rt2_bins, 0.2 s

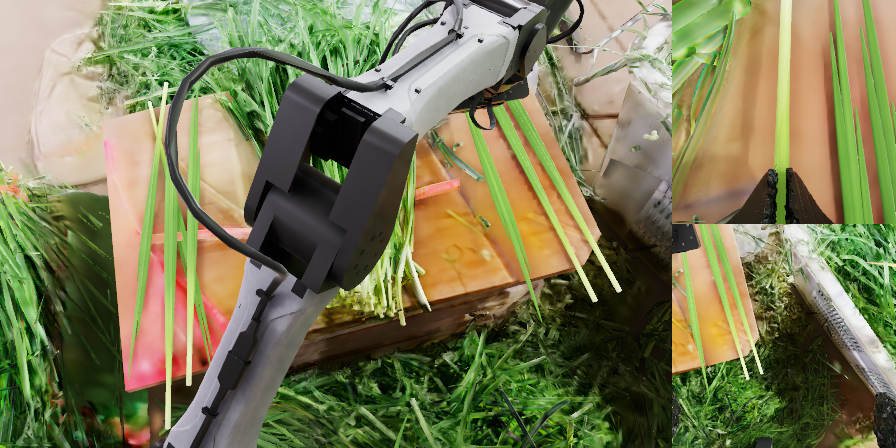R 270 -248 309, 46 2 -89, 3 -100 0, 94. L 500 -51 30, 46 13 -88, 22 -98 -3, 7. Camera -7 16 688, 43 12 -89, 5 -99 -10

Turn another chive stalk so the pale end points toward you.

0 128 128 128 128 128 128 0 128 127 128 128 128 127 241
